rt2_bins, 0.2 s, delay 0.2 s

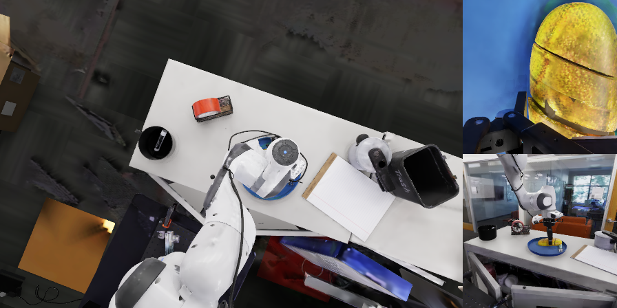R 589 -145 20, 3 -8 -100, 87 49 -1, 87. Camera 487 -8 1003, 4 2 -100, 44 -90 0

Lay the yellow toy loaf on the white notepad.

0 128 128 128 128 128 128 117
